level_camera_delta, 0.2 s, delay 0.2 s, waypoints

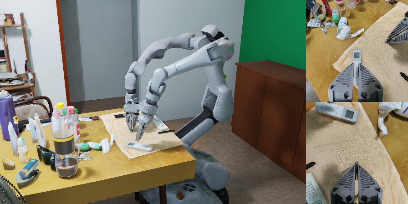R -135 805 1701, -1 100 -7, -100 0 8, 8. L -82 759 1479, -29 95 12, 37 0 93, 16. Camera 827, 0 34 94, 100 0 0

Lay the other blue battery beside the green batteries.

R500494500499500500496 L499500500499499500499
